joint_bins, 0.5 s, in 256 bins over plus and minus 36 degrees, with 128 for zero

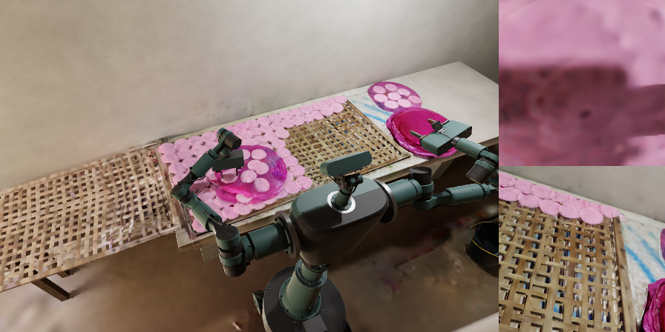R joints 145 19 117 132 109 -84 -151, 178 -484 395, 95 1 -31, 11 -94 31, 79. L joints -154 -76 150 -92 -65 109 -55, 472 249 74, 0 -6 -100, -20 -98 6, 66. Camera -396 481 1182, 61 -23 -76, -36 -93 0

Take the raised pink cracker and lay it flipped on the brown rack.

128 128 128 128 128 128 128 236 132 114 105 128 139 152 131 188
